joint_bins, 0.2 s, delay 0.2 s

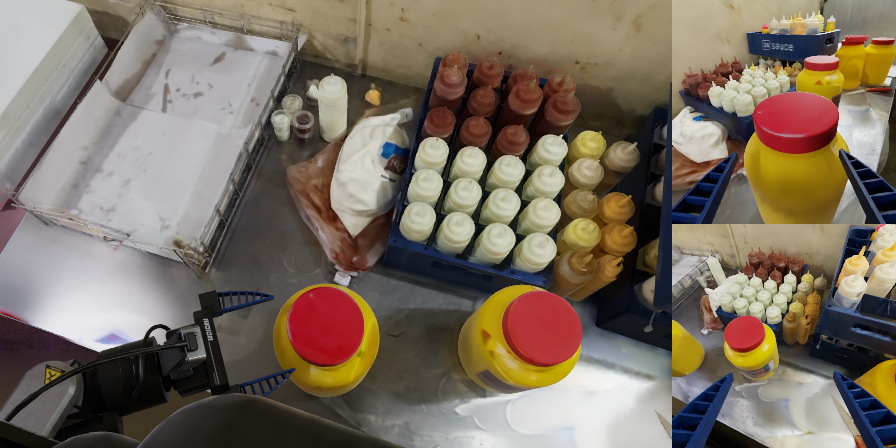R joints 61 -48 -69 -128 56 -59 44, 241 -414 392, 75 32 -58, 38 -92 -2, 102. L joints 37 23 1 -125 -73 -51 8, 239 102 226, 59 -80 -16, -81 -59 0, 102. Camera 133 -23 925, 39 13 -91, 31 -95 0

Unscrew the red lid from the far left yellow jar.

128 128 128 128 128 128 128 255 128 128 128 128 128 128 128 255
